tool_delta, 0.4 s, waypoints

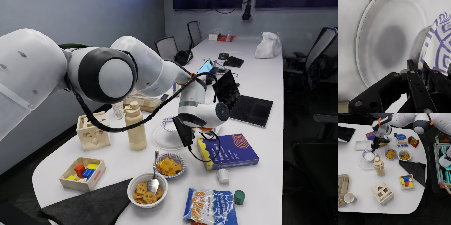R 34 582 763, -41 68 60, -35 -73 59, 13. Camera 677, -2 53 85, 100 4 0

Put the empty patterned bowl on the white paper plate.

R495469558500505495501
